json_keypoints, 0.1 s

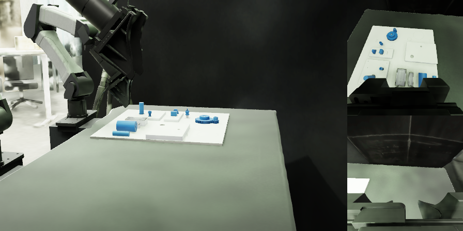R 337 -243 236, 75 2 -66, 3 -100 1, 73. L 183 204 81, 62 7 -78, 10 -100 -1, 30. Camera 558 -1025 333, -17 96 -22, 98 18 0
{"right": {"points": [246.2, -244.9, 315.3, 335.1, -196.5, 235.8, 338.1, -289.6, 237.1]}, "left": {"points": [108.3, 196.1, 175.0, 184.9, 179.5, 80.8, 180.1, 229.0, 81.4]}}

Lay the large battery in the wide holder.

{"right": {"points": [246.2, -244.8, 315.3, 335.1, -196.3, 235.8, 338.0, -289.5, 237.0]}, "left": {"points": [113.0, 164.6, 190.4, 187.8, 141.4, 96.1, 184.3, 191.1, 94.3]}}
